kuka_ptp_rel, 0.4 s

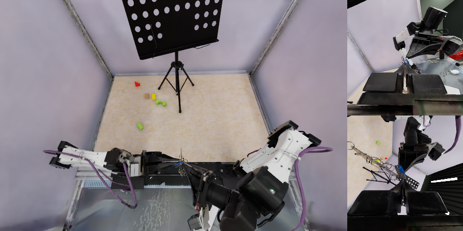R joints 131 70 78 -51 60 -78, -40 -4 373, 40 85 -35, -26 47 84, 2. L joints -97 30 22 35 0 18, -15 30 357, -9 -89 44, -96 -3 -27, 2. Camera -111 19 860, 48 3 -87, 0 -100 -4

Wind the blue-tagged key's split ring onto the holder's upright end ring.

R: PTP_REL {A1 1.23, A2 -0.09, A3 -4.93, A4 7.19, A5 6.31, A6 -3.83}
R: GRIP(0.0)
L: PTP_REL {A1 -11.18, A2 1.76, A3 -0.32, A4 3.85, A5 -16.17, A6 8.31}
L: GRIP(0.0)
